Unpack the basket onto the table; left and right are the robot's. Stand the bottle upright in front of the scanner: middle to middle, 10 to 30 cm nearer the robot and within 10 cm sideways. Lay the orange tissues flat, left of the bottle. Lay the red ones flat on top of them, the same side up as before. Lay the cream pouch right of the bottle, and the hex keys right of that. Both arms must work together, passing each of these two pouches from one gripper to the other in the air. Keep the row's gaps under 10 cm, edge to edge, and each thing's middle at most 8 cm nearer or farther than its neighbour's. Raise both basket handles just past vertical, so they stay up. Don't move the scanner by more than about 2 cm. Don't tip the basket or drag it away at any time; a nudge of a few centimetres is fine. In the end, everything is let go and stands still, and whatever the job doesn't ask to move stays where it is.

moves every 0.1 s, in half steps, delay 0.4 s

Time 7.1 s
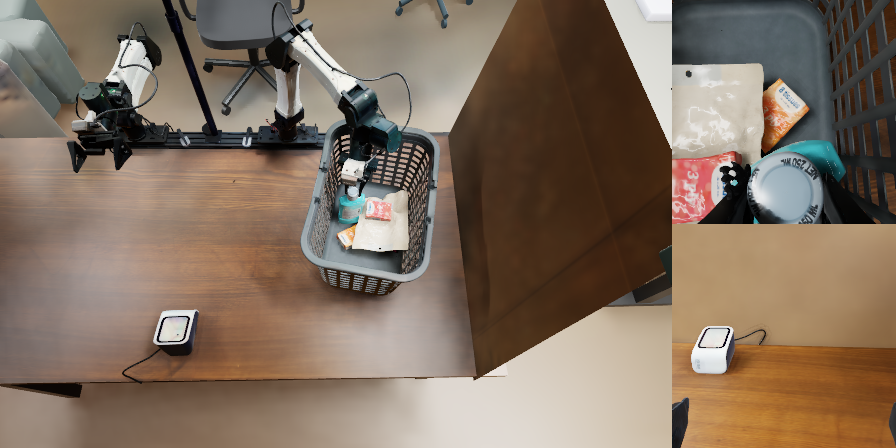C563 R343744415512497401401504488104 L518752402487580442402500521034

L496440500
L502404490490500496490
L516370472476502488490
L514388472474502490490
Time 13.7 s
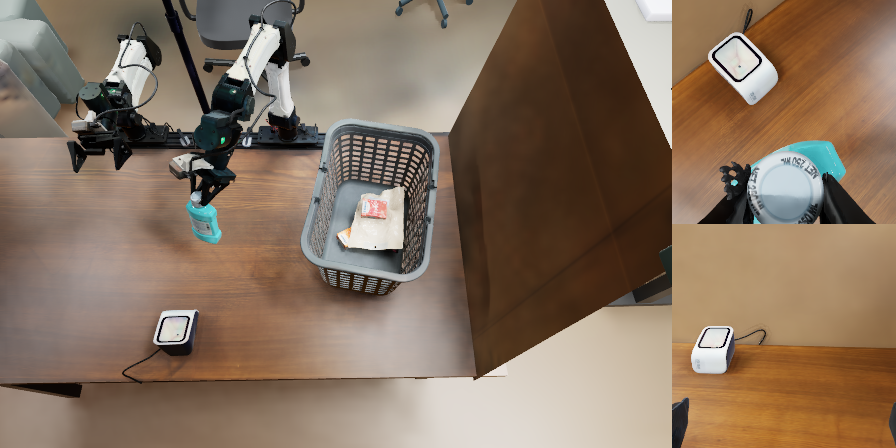C563 R343744415512497401401504488104 L422726381453567442427508568034

L462570472516492490490
L462570470516492490490
L452576468518494490490
L456588472518494490490
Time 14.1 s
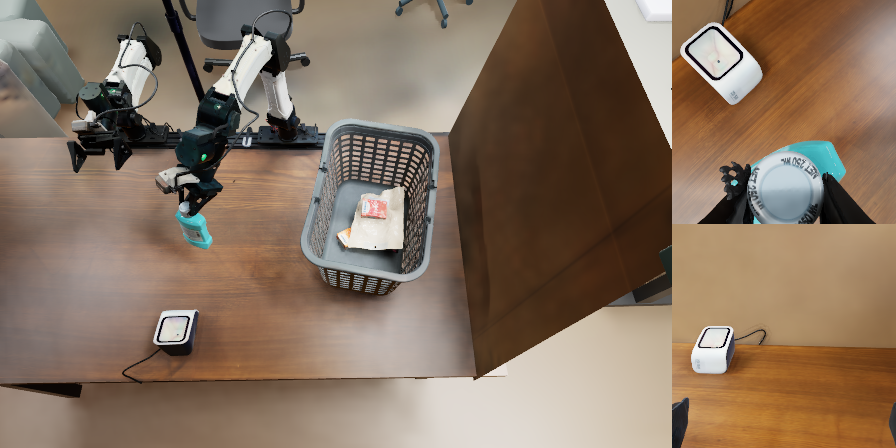C563 R343744415512497401401504488104 L414733377454572447428505569034

L466588476516492490490
L476576480512492490490
L484554478506492492490
L490546480502492494490
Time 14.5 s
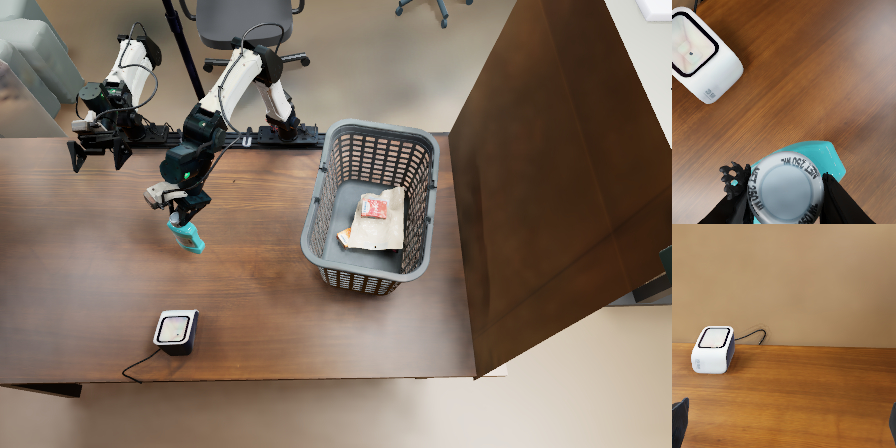C563 R343744415512497401401504488104 L407739375455576453429501570034

L496546480500492494490
L498552484502492492490
L502562492506492490490
L502568496508492490490
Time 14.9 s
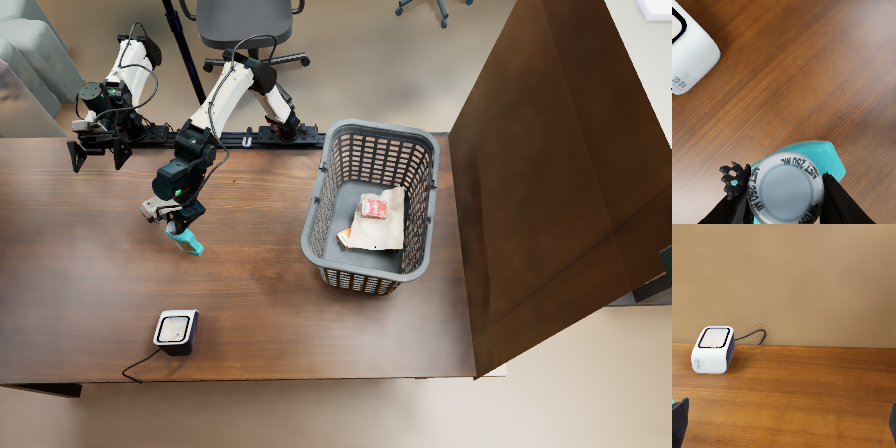C563 R343744415512497401401504488104 L402750374457581460429497571034

L504570498508492490490
L506574500508494490490
L508574502508494488490
L508572504510494488490
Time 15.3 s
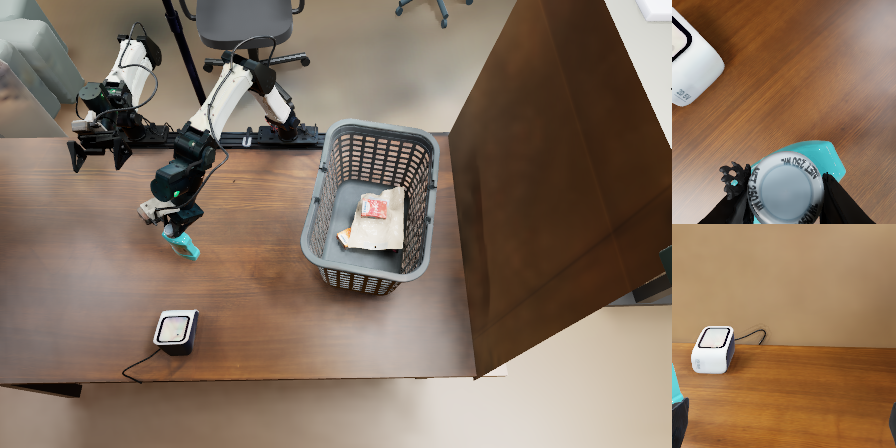C563 R343744415512497401401504488104 L401750372455579457429498570034

L508568502510494488490
L506564502508494490490
L508562502508494490490
L508560502508494490490
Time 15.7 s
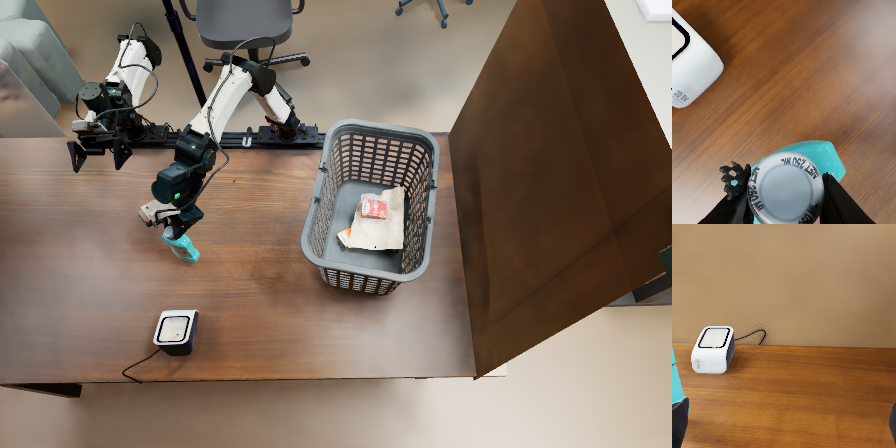C563 R343744415512497401401504488104 L400752371455578457429498570034

L508556502508494490490
L508556502508494490490
L508556502508494490490
L508548504508494490490
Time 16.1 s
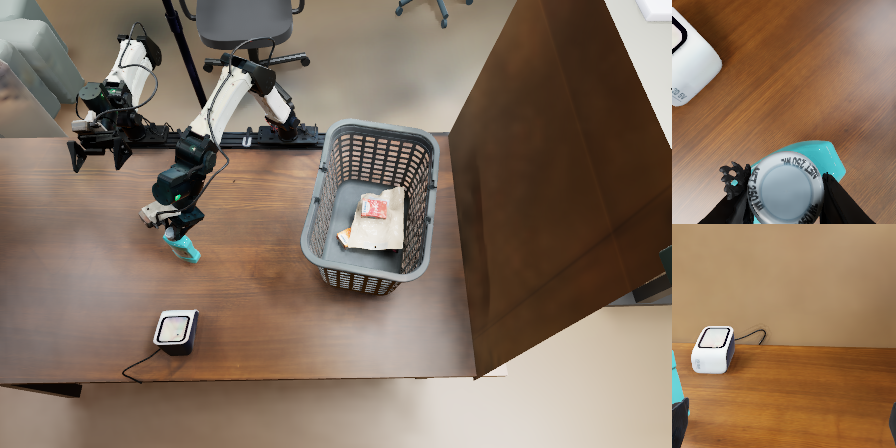C563 R343744415512497401401504488104 L400753371455579457429498570034

L504530502504496492490
L504516500502496496490
L506516500
L506516502
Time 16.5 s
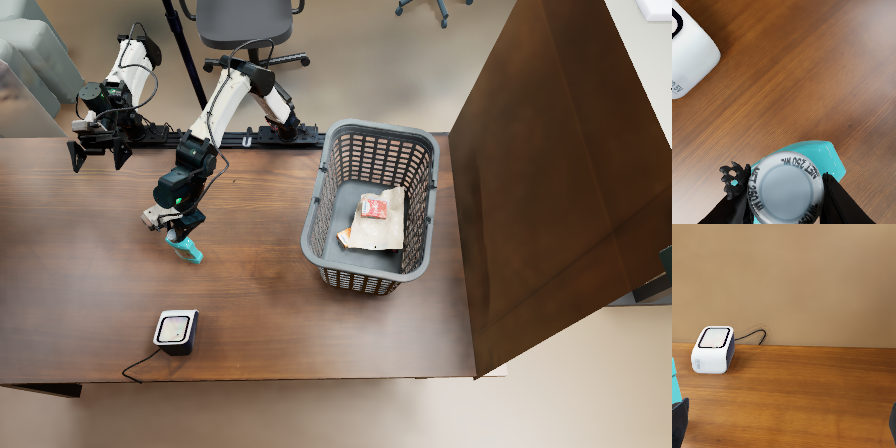C563 R343744415511497401401504488104 L401756371457580458428498570034

L504514502
L504514504
L504514504
L504514504
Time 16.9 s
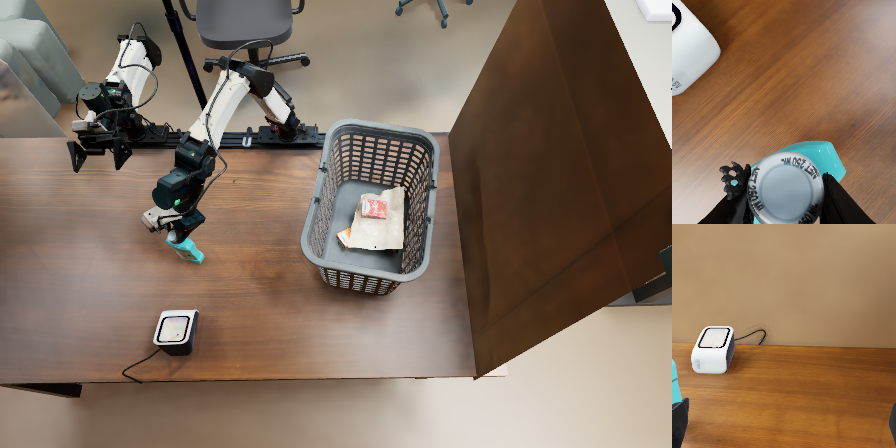C563 R343744415511497401401504488104 L400758371459580458427499569034

L504514504
L504514504
L504512504
L504514504
L504512504
L506512504
L506512504
L504512504504500496530
L504512504504500496530
L504510502502500498525
L496480494
L496474494494502504500
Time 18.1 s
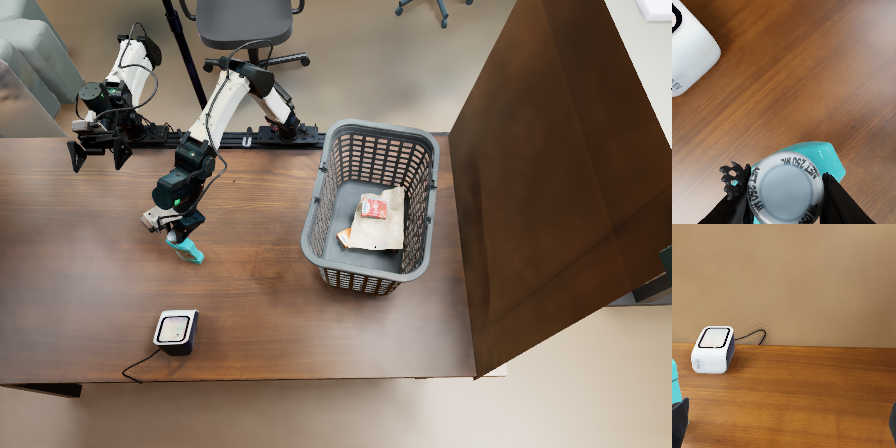C563 R343744415511497401401504488104 L400758371458580457427499569036

L496474494494502504500
L496474494494502504500
L498468498494502504500
L502460502494502504500
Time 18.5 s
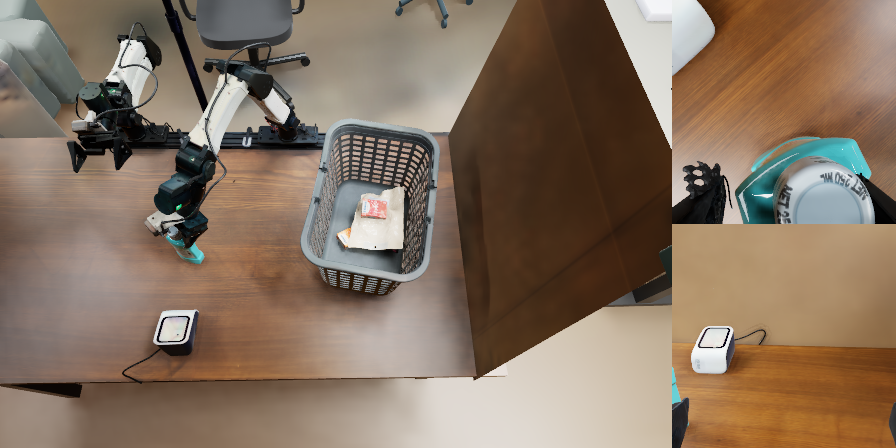C563 R343744415511497401401504488104 L402763373461583460427498568063

L510438510494502504500
L516414516494502504500
L518372516490502506500
L516340506484500508500
L522328498480496510500
L530332494482492512500
L552358496486480510500
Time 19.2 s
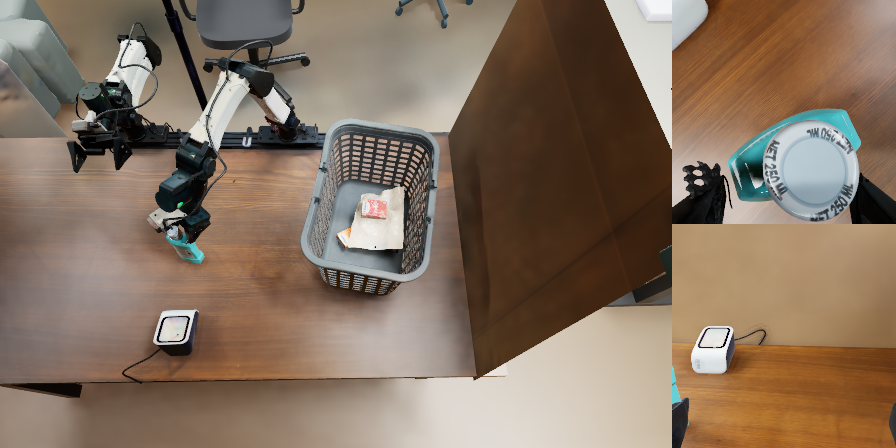C563 R343744415511497401401504488104 L404761377464586465427497568063

L568380495486472510500
L584404501490464510500
L592418501490458510500
L580432501490462510500
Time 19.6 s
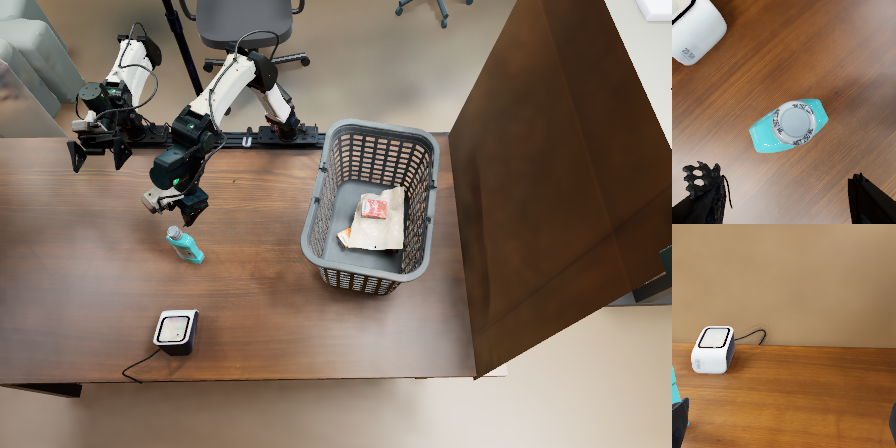C563 R343744415511497401401504488104 L406744379463586464427498568063

L580444507492460508506
L586460513498460506506
L580468513500462506500
L584466511500460506500
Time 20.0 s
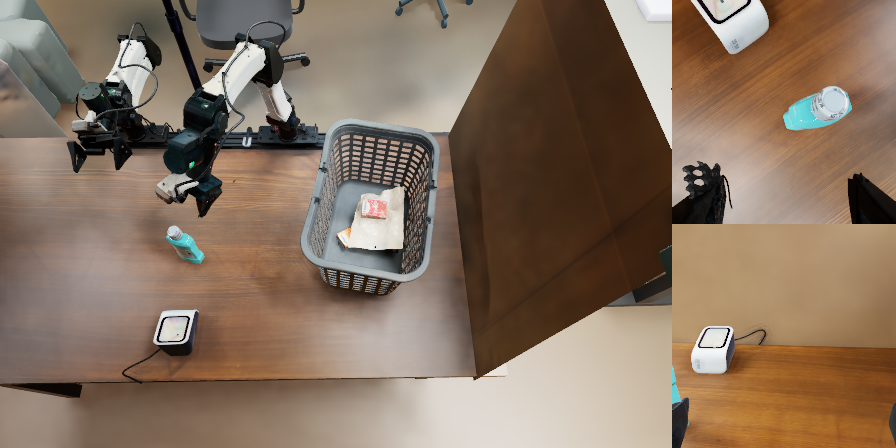C563 R343744415511497401401504488104 L417732379467584457418497557063

L588464515498458508500
L582466513498462506500
L584466517498462506505
L586466517498460506505
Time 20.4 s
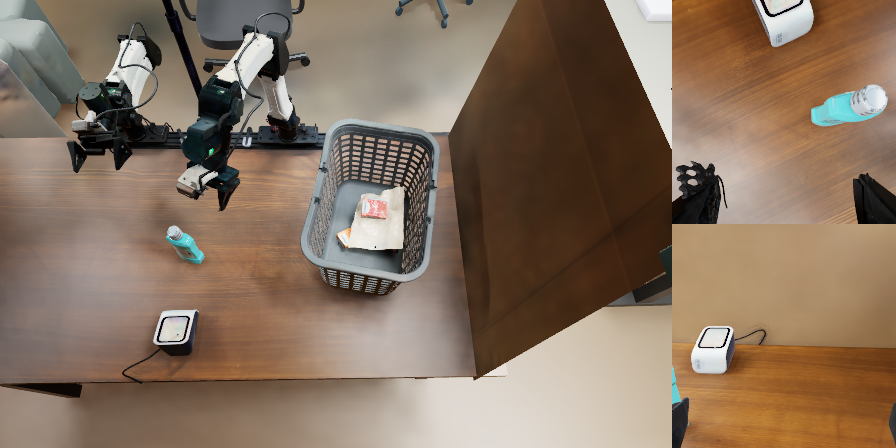C563 R343744415511497401401504488104 L431726380475583450408496538068

L578468515498462506500
L582466515496462506500
L586464515496460506500
L580462515496462506500
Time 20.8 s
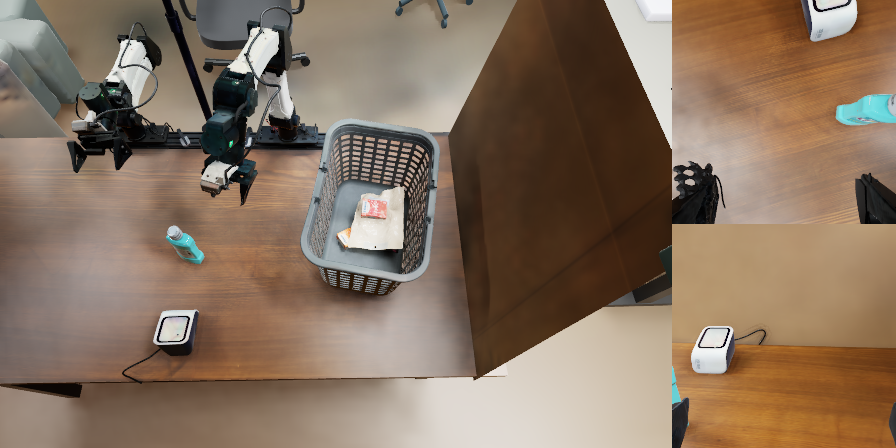C563 R343744415511497401401504488104 L443724381484583447402494521071

L580460515494462506505
L584452513492460506505
L576450511490464504500
L580450513488462504500
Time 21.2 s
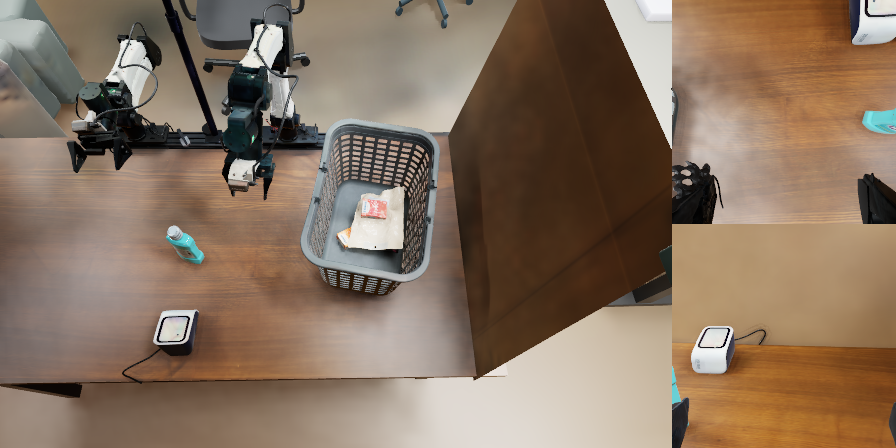C563 R343744415511497401401504488104 L456723383493585448400492501072

L584454515490460504500
L576456515490462504500
L578458513490462502500
L582466515494458504500
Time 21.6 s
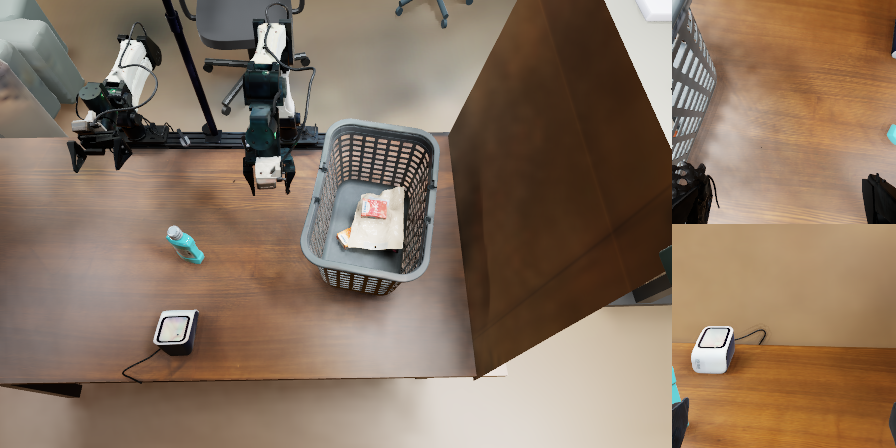C563 R343744415511497401401504488104 L468722385501586449402491483077

L574470513494464502500
L578480509494462502500
L582494509498460504500
L572494507498464504500
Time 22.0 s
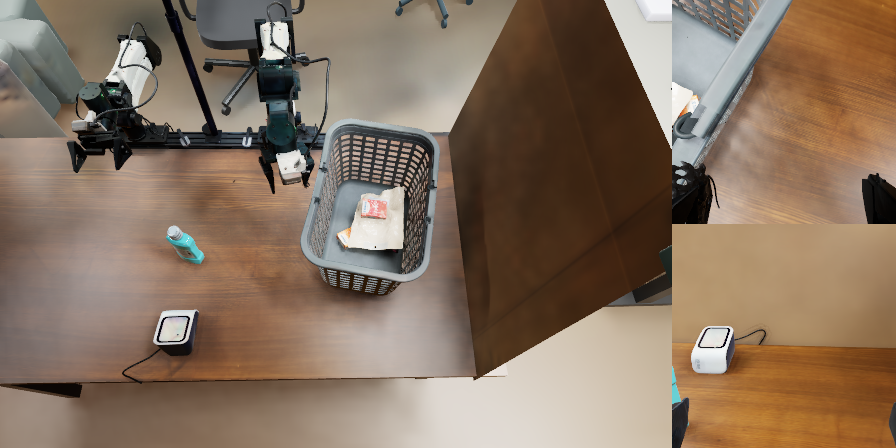C563 R343744415511497401401504488104 L480720387509586450407489465077

L572502509500462502500
L576506511500458502500
L568504511500462502500
L570516513502462502500
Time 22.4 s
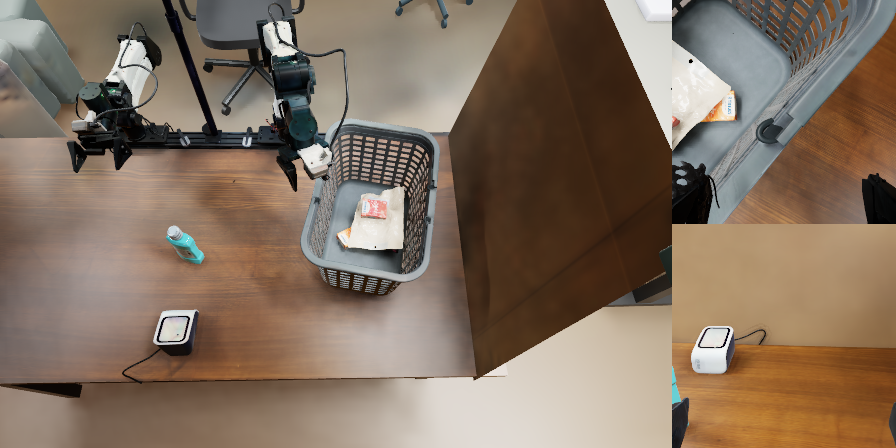C563 R343744415511497401401504488104 L491719389517587453415488448077

L572524513502460500500
L564524513502464500500
L564540515504462500500
L564554517506460502500
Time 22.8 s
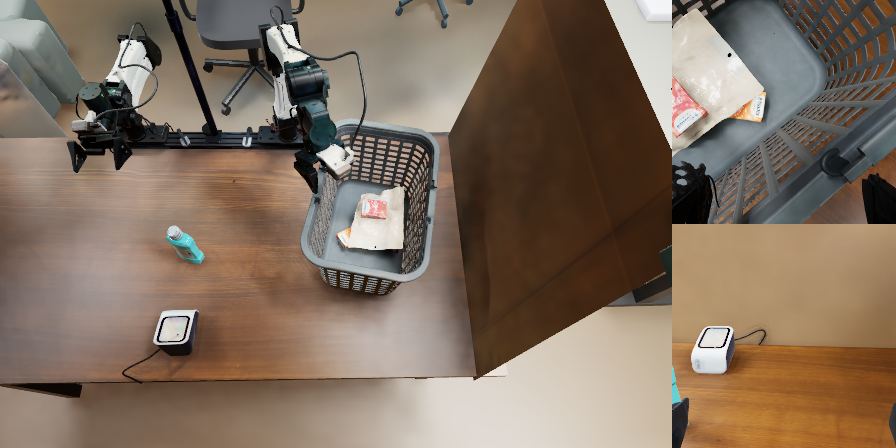C563 R343744415511497401401504488104 L501722391523588459426489434077

L560552520506462502500
L558558522508460502500
L556562522508460500500
L554560522508460498500
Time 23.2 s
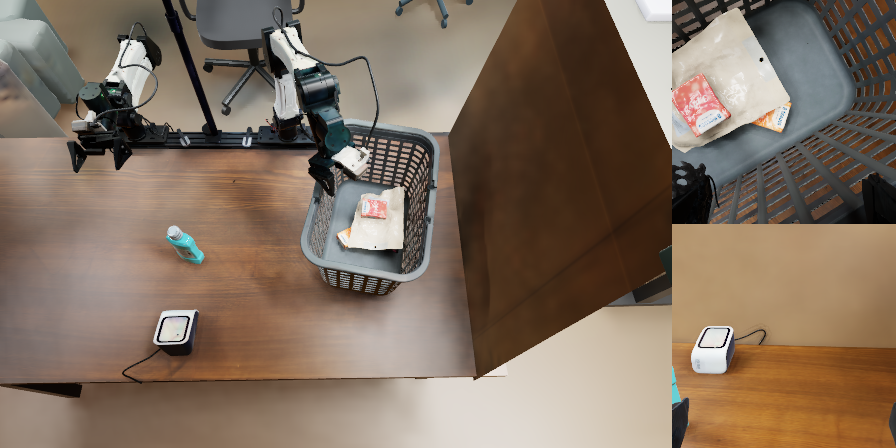C563 R343744415511497401401504488104 L510727393530589465438490422077

L552566526508460498500
L548568528508460496500
L546568530508462496500
L536548522506470498500
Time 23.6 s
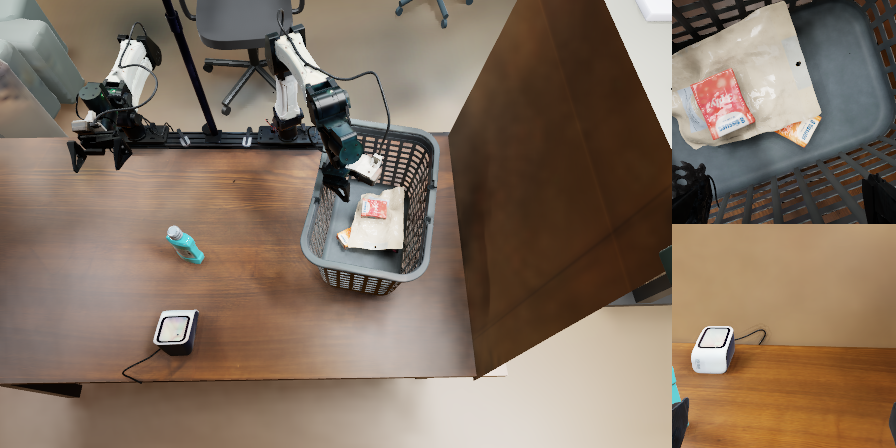C563 R343744415511497401401504488104 L518737396534591475453493412077

L530538520506474498500
L528534518504476496500
L528536518504476496500
L526536518504478496500
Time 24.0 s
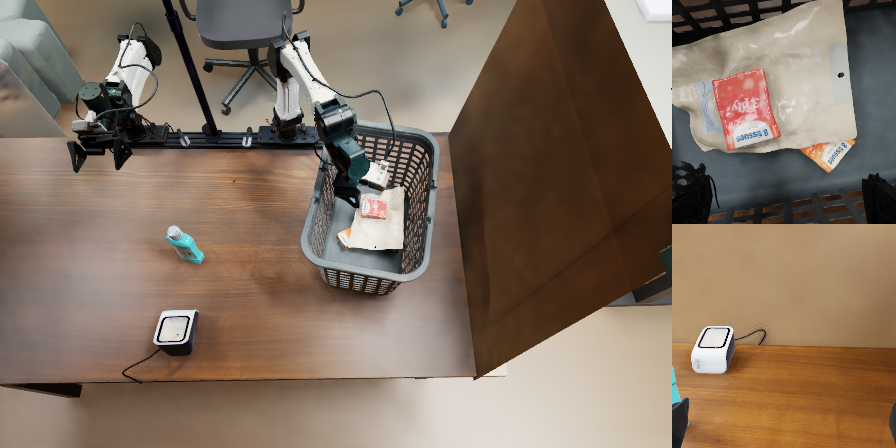C563 R343744415511497401401504488104 L523748399538591485468498405077

L524528516504480496500
L520520514502484496500
L520518512502486496500
L520518514502486496500
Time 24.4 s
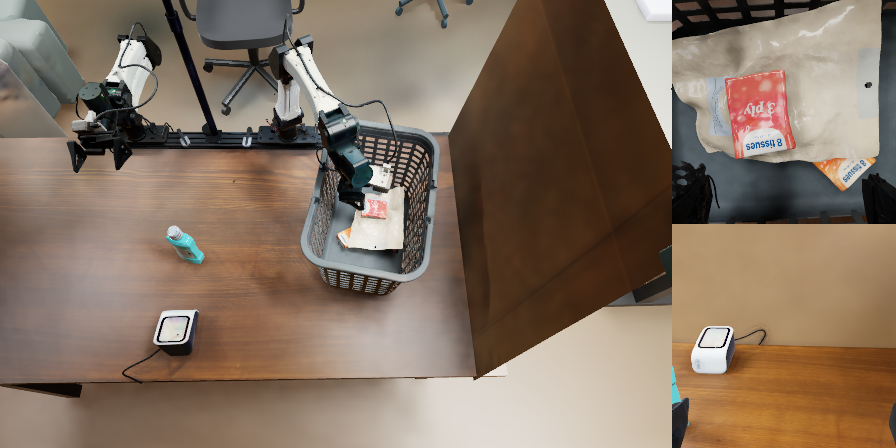C563 R343744415511497401401504488104 L526753401540591491477500403077

L520520514502486496500
L518522514502486498500
L516516512502488498500
L516512510502490498500
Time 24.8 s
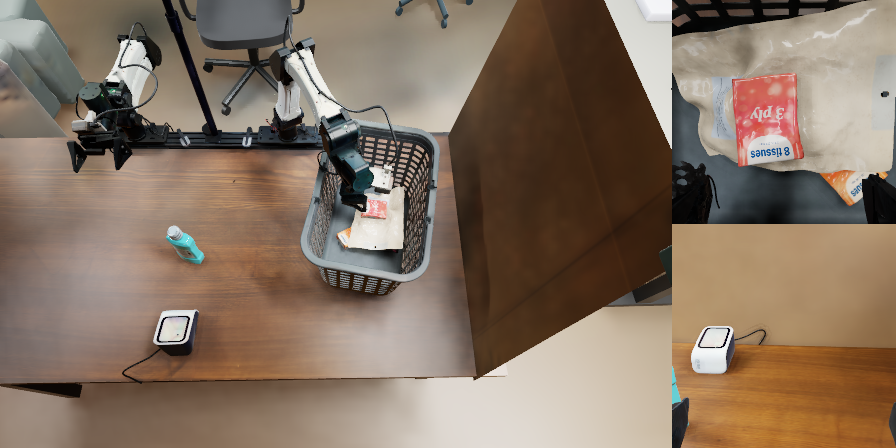C563 R343744415511497401401504488104 L527756401541591494481501402077

L514506508502492498500
L514504508502494498500
L514504506500494498500
L514502506500494498500
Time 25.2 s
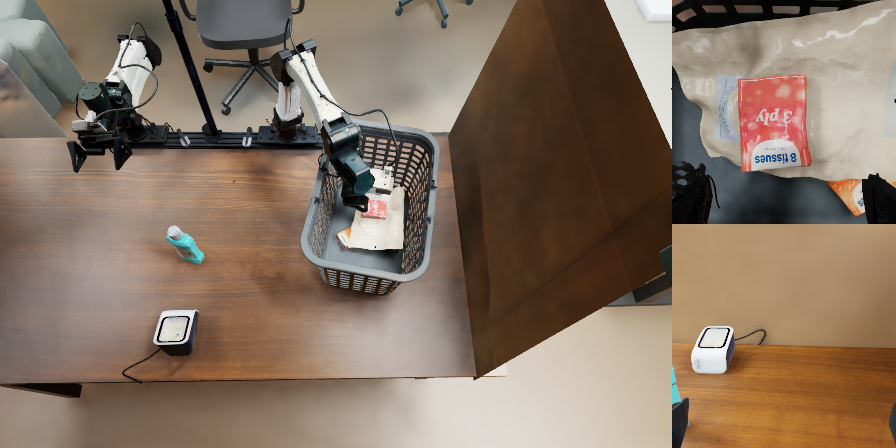C563 R343744415511497401401504488104 L527759402541591496485502401077

L512502506500494498500
L506502504
hold
hold
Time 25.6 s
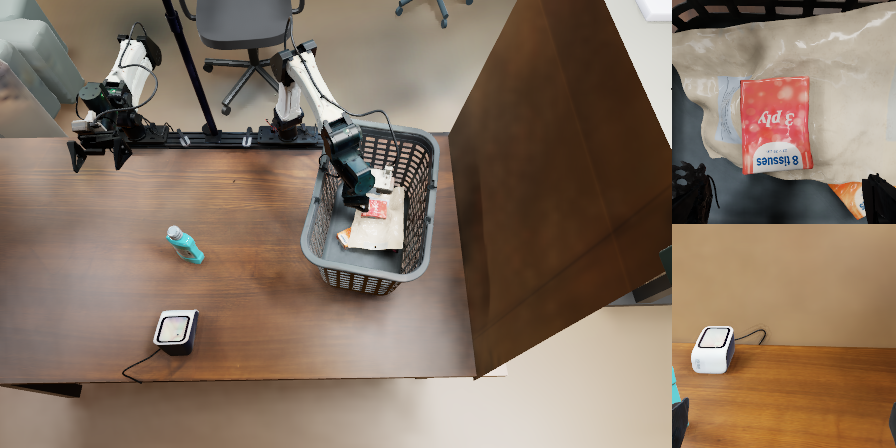C563 R343744415511497401401504488104 L528759403542591497486503401077

hold
hold
L502508500
L504516502
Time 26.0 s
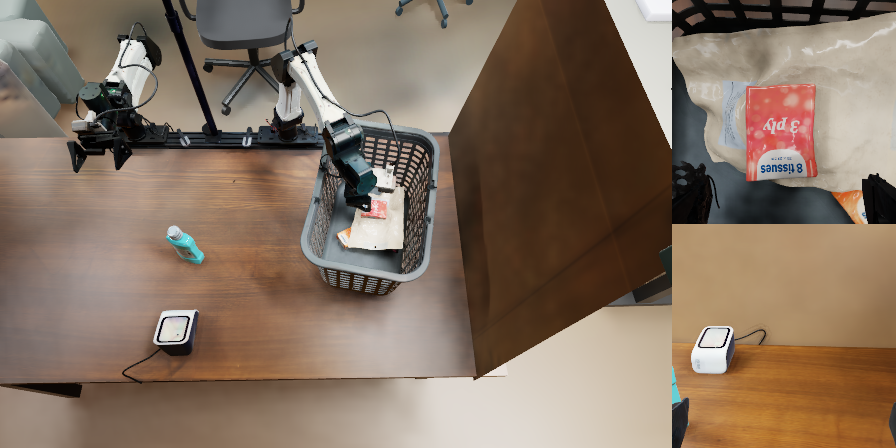C563 R343744415511497401401504488104 L529759403543590498488503401077

L508532504500498500500
L510544504498498500500
L512556506
L512560506500498504500
L510556504
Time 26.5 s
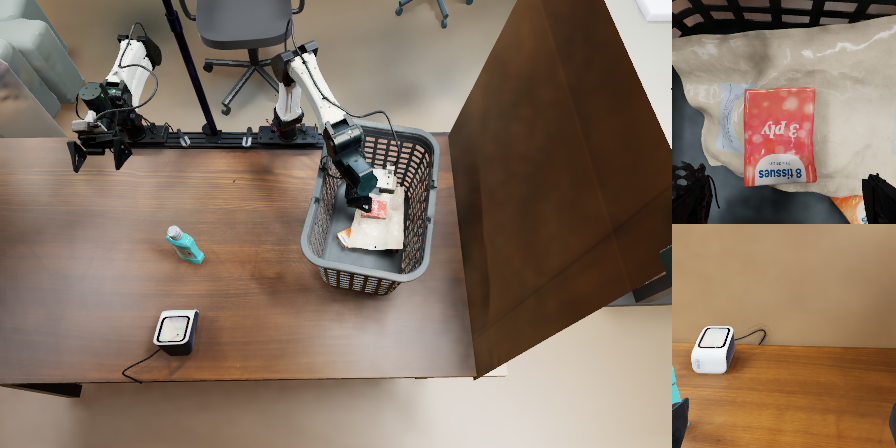C563 R343744415511497401401504488104 L530761403543590497489502401077

L510552500
L506542498
L504538498500506504500
L500528496500506504500
